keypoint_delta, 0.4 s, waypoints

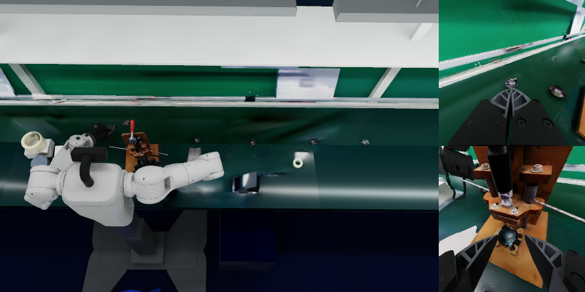R -393 1745 773, -39 66 64, 89 8 45, 53. L -583 1747 1004, 53 45 71, 80 0 -60, 0. Camera 1817, 1 89 45, 100 -1 0

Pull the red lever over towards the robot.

R567453480494501493501502500 L500500500
